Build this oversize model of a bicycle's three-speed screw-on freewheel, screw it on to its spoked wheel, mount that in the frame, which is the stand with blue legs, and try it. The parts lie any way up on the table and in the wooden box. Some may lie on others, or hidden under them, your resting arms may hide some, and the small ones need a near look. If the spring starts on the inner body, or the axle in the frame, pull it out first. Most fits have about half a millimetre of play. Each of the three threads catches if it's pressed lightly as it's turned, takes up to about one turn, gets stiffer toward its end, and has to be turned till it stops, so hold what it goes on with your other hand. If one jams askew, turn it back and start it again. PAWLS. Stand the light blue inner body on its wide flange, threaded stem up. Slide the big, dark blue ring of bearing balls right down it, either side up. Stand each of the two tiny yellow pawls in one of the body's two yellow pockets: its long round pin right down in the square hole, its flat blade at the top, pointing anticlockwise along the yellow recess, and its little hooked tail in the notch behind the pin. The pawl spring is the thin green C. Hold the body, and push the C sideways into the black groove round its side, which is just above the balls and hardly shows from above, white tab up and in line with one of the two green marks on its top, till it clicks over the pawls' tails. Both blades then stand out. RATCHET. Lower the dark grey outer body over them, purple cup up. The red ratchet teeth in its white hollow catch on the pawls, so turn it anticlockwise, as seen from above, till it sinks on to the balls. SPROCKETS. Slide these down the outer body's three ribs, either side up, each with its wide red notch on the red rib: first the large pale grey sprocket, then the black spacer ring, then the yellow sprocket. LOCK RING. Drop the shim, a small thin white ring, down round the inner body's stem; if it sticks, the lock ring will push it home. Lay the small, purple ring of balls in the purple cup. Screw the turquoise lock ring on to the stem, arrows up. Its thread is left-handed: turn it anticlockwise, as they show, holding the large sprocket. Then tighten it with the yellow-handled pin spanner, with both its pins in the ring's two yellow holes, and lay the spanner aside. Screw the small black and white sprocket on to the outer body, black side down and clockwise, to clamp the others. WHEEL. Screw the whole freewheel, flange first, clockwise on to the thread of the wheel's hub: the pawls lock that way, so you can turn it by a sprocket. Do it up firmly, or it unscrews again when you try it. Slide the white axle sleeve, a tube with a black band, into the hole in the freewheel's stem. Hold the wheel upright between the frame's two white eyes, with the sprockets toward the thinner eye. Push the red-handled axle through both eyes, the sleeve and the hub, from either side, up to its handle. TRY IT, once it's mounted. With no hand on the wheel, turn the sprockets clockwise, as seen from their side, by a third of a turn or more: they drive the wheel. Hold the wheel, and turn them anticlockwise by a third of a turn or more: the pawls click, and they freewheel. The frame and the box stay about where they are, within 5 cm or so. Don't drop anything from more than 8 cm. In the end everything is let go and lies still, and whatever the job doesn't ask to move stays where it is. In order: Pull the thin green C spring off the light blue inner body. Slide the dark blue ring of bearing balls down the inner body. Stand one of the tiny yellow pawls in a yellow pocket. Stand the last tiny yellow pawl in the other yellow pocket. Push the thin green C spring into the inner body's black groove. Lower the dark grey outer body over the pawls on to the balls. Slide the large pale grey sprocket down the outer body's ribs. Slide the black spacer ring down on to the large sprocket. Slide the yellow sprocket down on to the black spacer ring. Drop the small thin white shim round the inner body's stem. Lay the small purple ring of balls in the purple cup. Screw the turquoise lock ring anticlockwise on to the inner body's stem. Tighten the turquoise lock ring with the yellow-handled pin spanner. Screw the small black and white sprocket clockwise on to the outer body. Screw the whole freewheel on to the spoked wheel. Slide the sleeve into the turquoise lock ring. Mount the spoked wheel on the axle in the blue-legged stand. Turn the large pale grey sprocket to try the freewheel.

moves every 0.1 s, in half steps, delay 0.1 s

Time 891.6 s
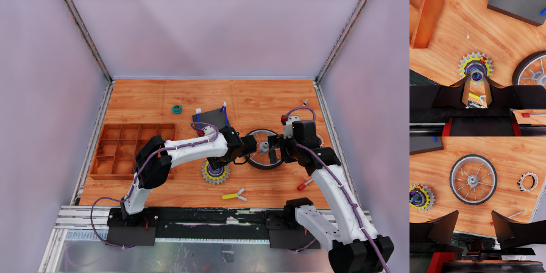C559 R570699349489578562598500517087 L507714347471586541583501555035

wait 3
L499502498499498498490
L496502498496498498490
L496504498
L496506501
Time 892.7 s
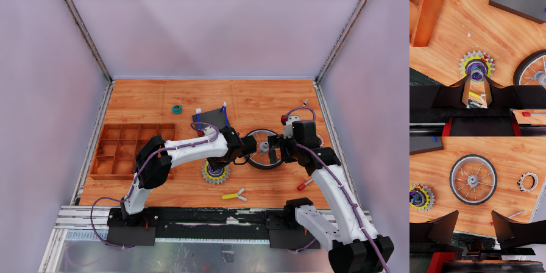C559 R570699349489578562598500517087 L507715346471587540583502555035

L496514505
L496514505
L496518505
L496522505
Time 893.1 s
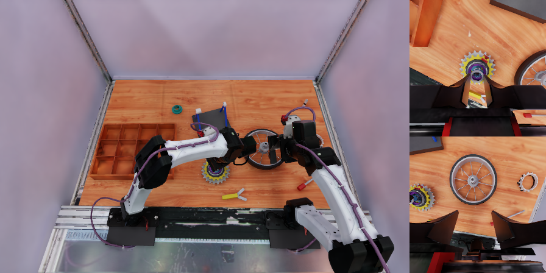C559 R570699349489578562598500517087 L507715346471587539583503555035

L499524506
L500524507
L500520507
L500516507
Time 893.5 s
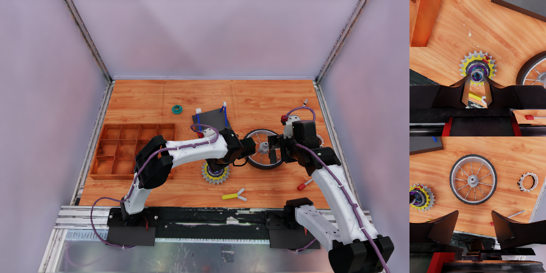C559 R570699349489578562598500517087 L507717346471587539583503555035

L499514506
L499512506
L498512507
L498510504
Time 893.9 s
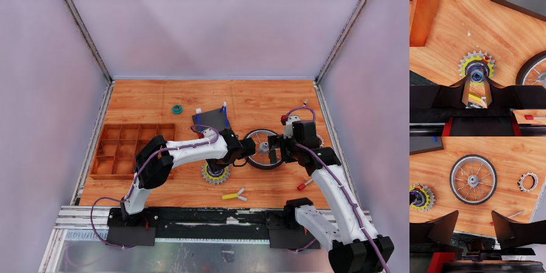C559 R570699349489578562598500517087 L507718346471587540583502555035

L500506503
L500504503
hold
hold
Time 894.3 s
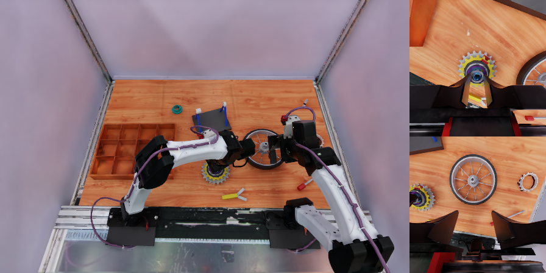C559 R570699349489578562598500517087 L507719346472587540583502555035

hold
hold
L497500500500500500514
L497500500500500500510
L499500498500500500510
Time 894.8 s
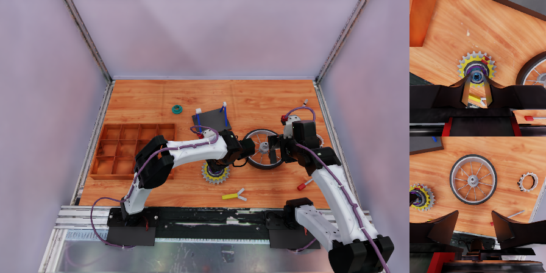C559 R570699349489578562598500517087 L507719346471587540583502556040

hold
L501496502
L501496502
L493468500
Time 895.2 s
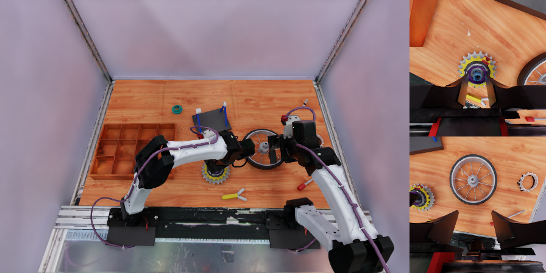C559 R570699349489578562598500517087 L507720346471587540583502556046

L483438501500502500500
L453438501501506502493
L427440500500510500493
L406452499501512502495
L403466502500514503494
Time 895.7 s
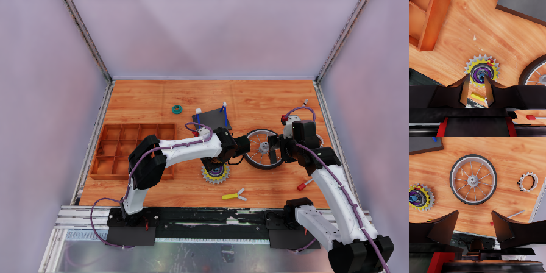C559 R570699349489578562598500517087 L500715346470587539584504555039

L412478507501516502495
L415486507503518500500
L415486507503520500494
L419482509504520499494
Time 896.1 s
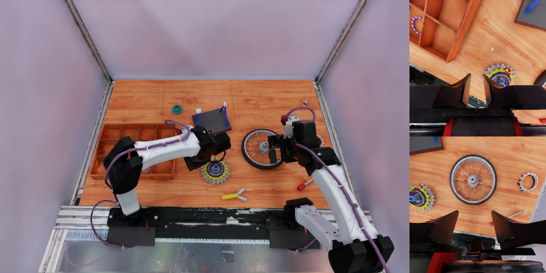C559 R570699349489578562598500517087 L483714345469588537586508551034

L421482513504520499500
L419486512506520501494
L416488512504520502494
L415488510504520502500
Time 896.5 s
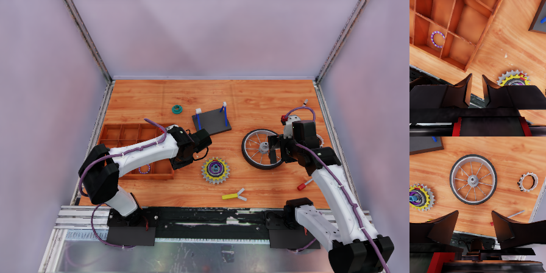C559 R570699349489578562598500517087 L469713345471588538588509546026

L417488511504520502494
L417490511504522502495
L419490509502522503500
L419492509502524503500
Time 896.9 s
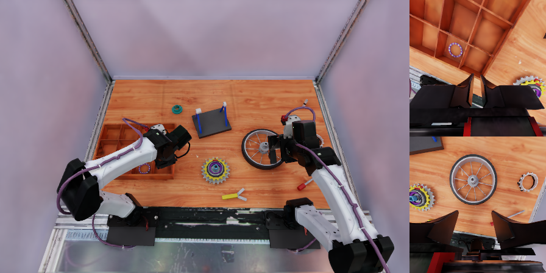C559 R570699349489578562598500517087 L454712345472587539590510542019

L420492508502524503500
L420494508501526502500
L425494510501526502500
L431494512501526502500
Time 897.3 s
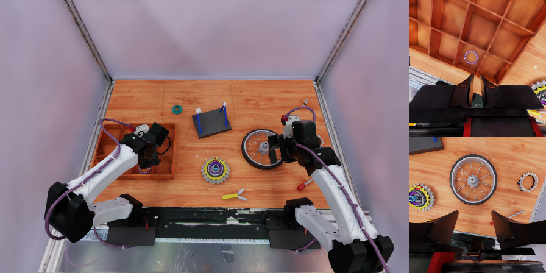C559 R570699349489578562598500517087 L439712344472588540592512538019

L445496514502526503500
L458496514504526502500
L475496517504522502500
L488504517504520499500
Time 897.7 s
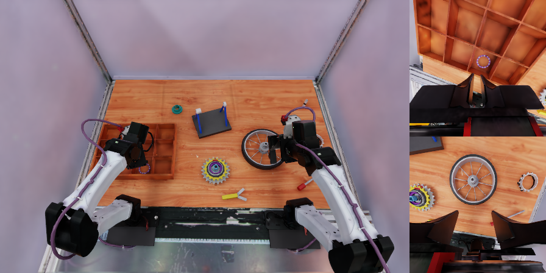C559 R570699349489578562598500517087 L428712344473588539593513533019

L497510520506516498500
L501516517506512498500
L502514519509510498500
L503510520510508497500
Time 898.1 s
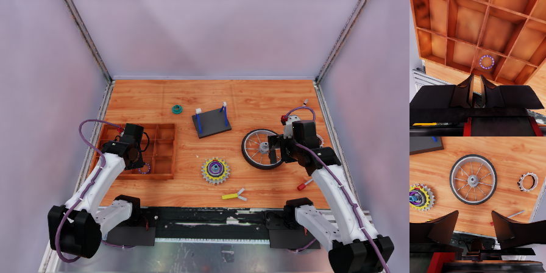C559 R570699349489578562598500517087 L426715343475589538595515528019

L501508522512506499500
L500508523512504499500
L501504522512504499500
L501500522512504496500
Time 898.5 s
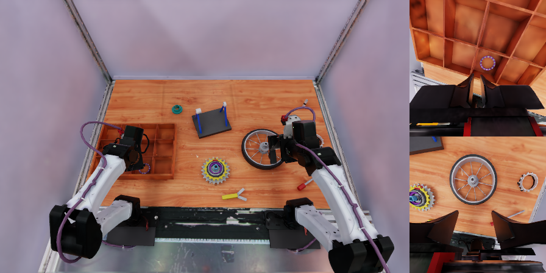C559 R570699349489578562598500517087 L425717343475589539595515526019

L504494522510504497500
L506492521510504497500
L507492520510504497500
L507492520510504497500
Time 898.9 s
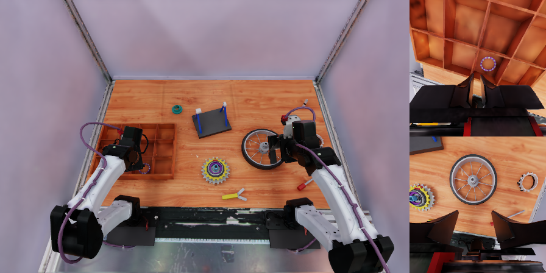C559 R570699349489578562598500517087 L425718344476589539595514526019

L506492518509504498500
L504494512507502500500
L502496506
hold
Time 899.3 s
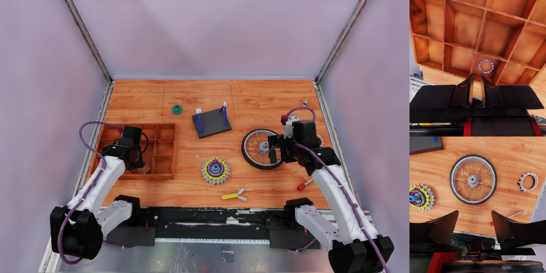C559 R570699349489578562598500517087 L425717346477587543596513526019

hold
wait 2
L500506503503500500500
L502510509507502502500
L503524510508502504500
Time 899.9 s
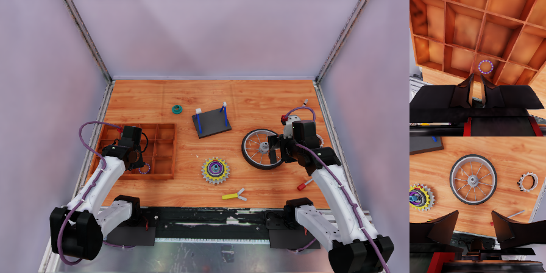C559 R570699349489578562598500517087 L425717346477587544596512526019

L504530512508502504500
L500536513508500504500
L497536512508498504500
L497532512505498504500
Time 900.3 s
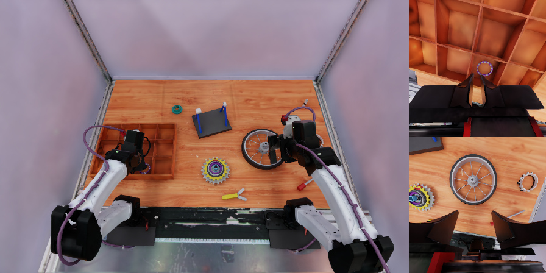C559 R570699349489578562598500517087 L426723346478586546596512524019

L496528511505498504500
L497518512
L496516511
L496514508
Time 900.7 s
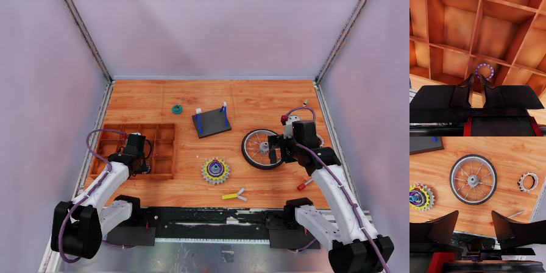C559 R570699349489578562598500517087 L426727347478585547596511524019

L495518506
L495520504
L495516504
L495510504
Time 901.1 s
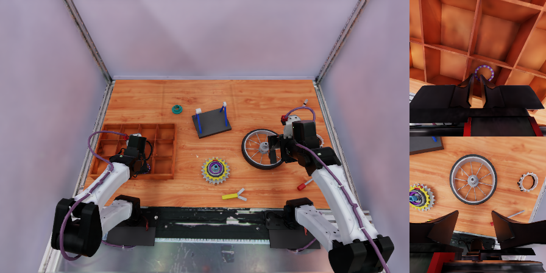C559 R570699349489578562598500517087 L426730347478585548596511525019

L495504504
L494502502
L494502502
L493502500
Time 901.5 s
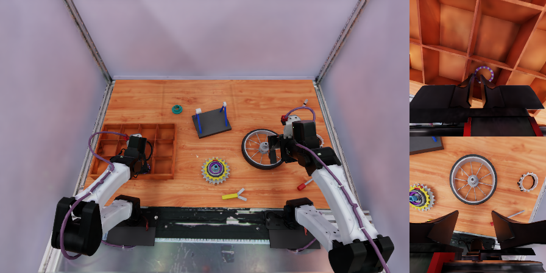C559 R570699349489578562598500517087 L426730348478585548596511525019

L494502499
hold
hold
hold
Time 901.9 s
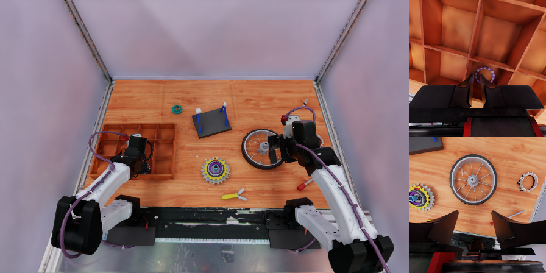C559 R570699349489578562598500517087 L426730348477584548596512525019

L500502500498500501482
L502502499498500501482
L502502499500500500490
L502500499499500498495
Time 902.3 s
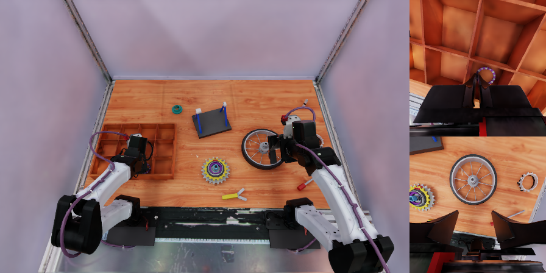C559 R570699349489578562598500517087 L426731348476584548596513525007

L502500499499500498495
L502500499499500498495
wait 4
L502462499
L502424499
L523402500500506497495
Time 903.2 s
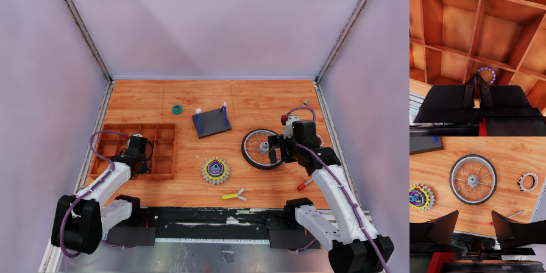C559 R570699349489578562598500517087 L426729347475585547596514525007

L544396504503512498495
L568436490497518500495
L579470482494520502495
L579488482494518505495
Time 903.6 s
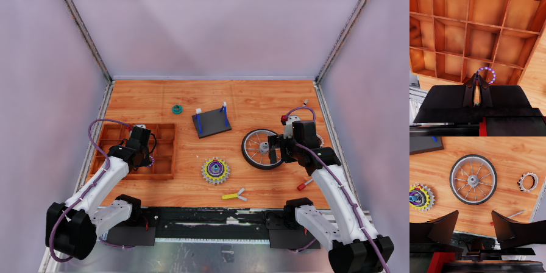C559 R570699349489578562598500517087 L434716350483584552598511515007

L551490491498508504495
L552482503504506502495
L559478508507508500495
L579478507507514500495
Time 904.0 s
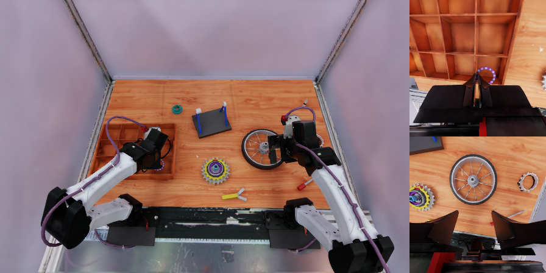C559 R570699349489578562598500517087 L445717347487586549599513503007

L563480507507510500495
L561478511507508500495
L565478513507510500495
L583476512509516498495
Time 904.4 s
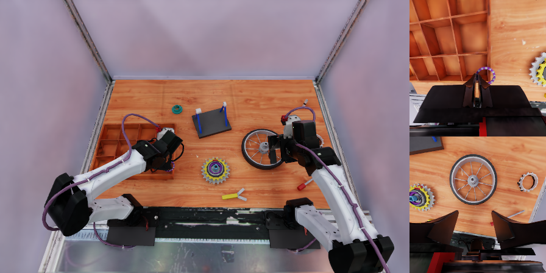C559 R570699349489578562598500517087 L456716347492586550599513492007

L566478510509512498495
L567478512509512498495
L573476517510512497495
L593474517510518497495
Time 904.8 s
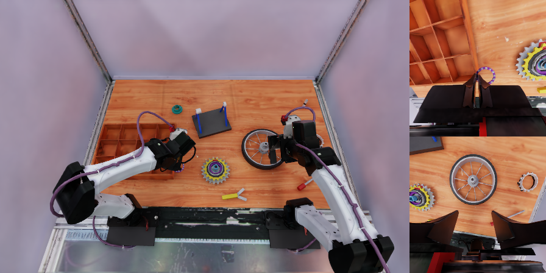C559 R570699349489578562598500517087 L466715346497587550597514482007

L574478514509514495495
L573476517511512494495
L578476516511514494495
L598474516511520494495
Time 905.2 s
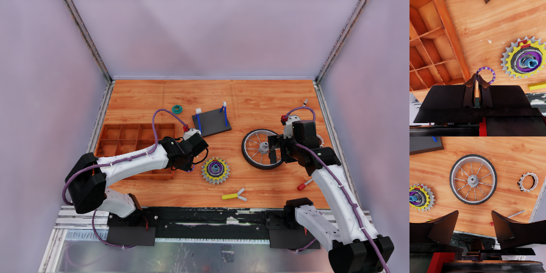C559 R570699349489578562598500517087 L477715346501587550595515473007

L581478513509516495495
L575478516508516494495
L568476513509518495495
L574476511508520497495
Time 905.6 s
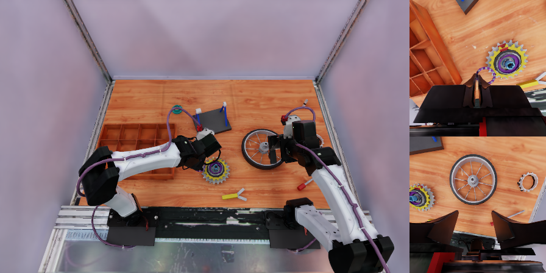C559 R570699349489578562598500517087 L489714347506586550593514465007

L572478508506520495495
L562480508506518495495
L543482507506512495495
L536488505504510495495
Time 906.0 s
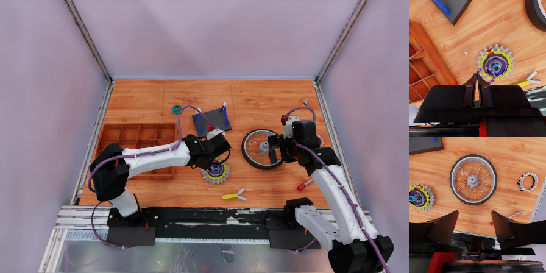C559 R570699349489578562598500517087 L497713348510586551589515458007

L536492505504510495495
L535496506504510495495
L536496505505510494495
L536494505505508494495
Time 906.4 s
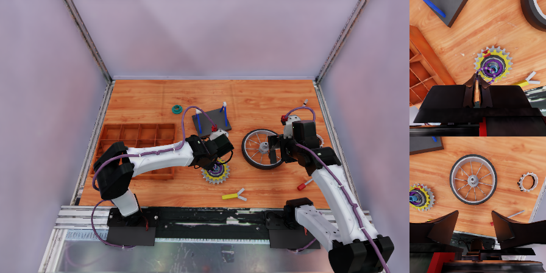C559 R570699349489578562598500517087 L499715348510586550588516455007

L536494505504508492495
L534494504504508492495
L529490505504506492495
L526486505504506492495
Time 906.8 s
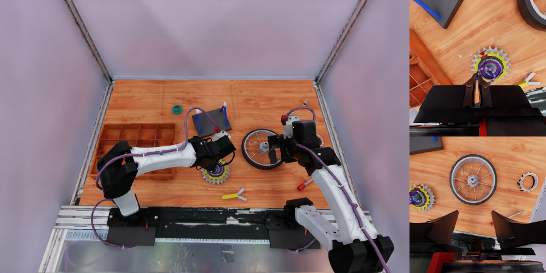C559 R570699349489578562598500517087 L501716348511586550587515454007

L525486503505506494495
L522486503504506495495
L521486504504504495495
L519486505504504495495
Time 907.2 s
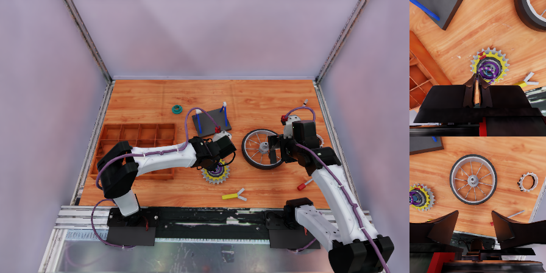C559 R570699349489578562598500517087 L502716348512586550587515453007

L518488504504504495495
L512490503
L506494501
L503496500
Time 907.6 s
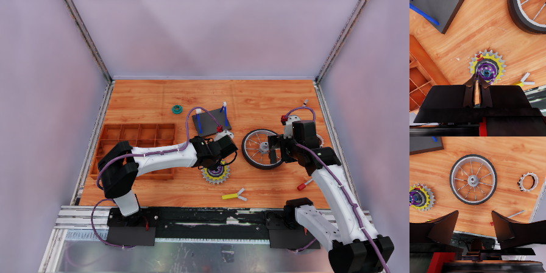C559 R570699349489578562598500517087 L504715348515585551586514452006

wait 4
L501500502
L504502502
L505504504
L505508504
L504516502
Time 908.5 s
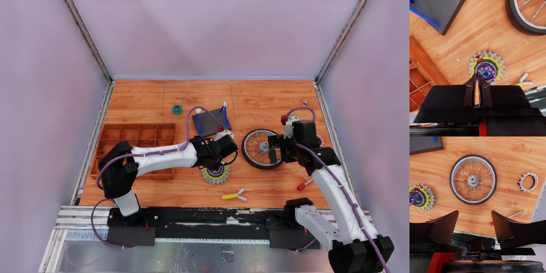C559 R570699349489578562598500517087 L505715348516584552586514451006

L501522502
L500526500
L497524500
L493522498
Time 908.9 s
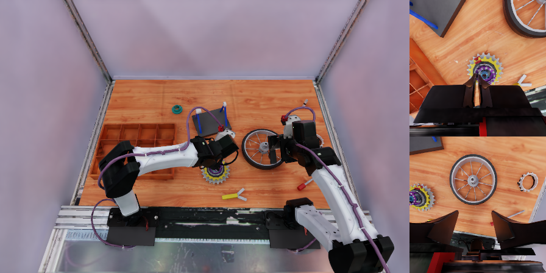C559 R570699349489578562598500517087 L506715349517584552587512452006

L489522496
L488522494498500507495
L488522494498500507495
L488522494498500507495
L486520495498500507495
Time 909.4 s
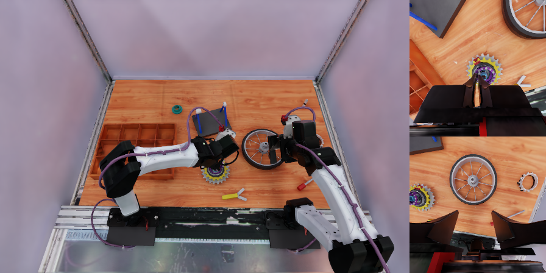C559 R570699349489578562598500517087 L507716349517583552587512452006

L489514496
L494506499
hold
hold
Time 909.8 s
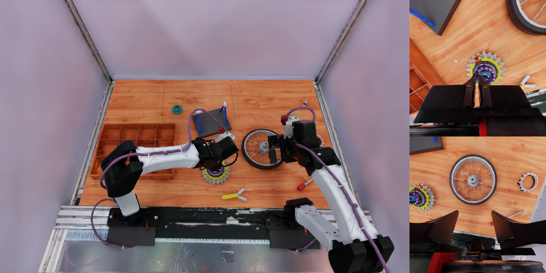C559 R570699349489578562598500517087 L506718349515584551586514451006

hold
L497500502
L494500502500498503495
L494502502
L492504503
L495504504
L495506504
L495508504
L495508504
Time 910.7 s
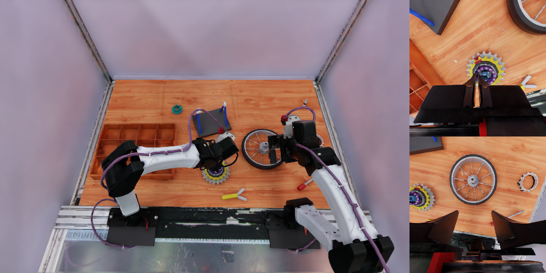C559 R570699349489578562598500517087 L505719348515585551586514451006

L496508505
L499510506
L499508506
L499504506
